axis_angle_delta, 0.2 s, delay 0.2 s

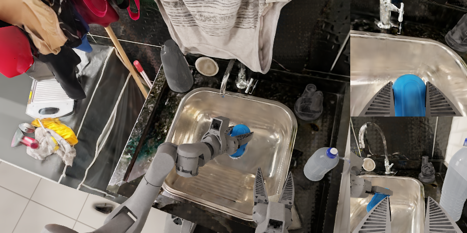R 397 -186 304, 92 13 -37, 14 -99 -1, 79. L 552 -45 184, 64 -30 -71, -16 -95 26, 70. Camera 167 -145 1197, 33 33 -88, 34 -92 -21

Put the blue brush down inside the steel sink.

right position: 4.0 1.1 0.5; rotation: -0.49 -0.83 0.28 0.7; gripper: 7.9
left position: 0.7 3.3 -3.4; rotation: 0.34 0.72 0.60 3.7; gripper: 6.4
